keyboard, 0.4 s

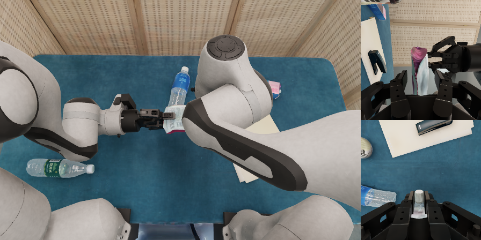R 89 665 273, 0 100 0, 2 0 -100, 15. L -17 685 267, 99 -10 2, -10 -99 0, 47. Camera 881, 2 93 36, 100 -2 0

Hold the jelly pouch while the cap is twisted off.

R> x15 L> a1 q1 x46
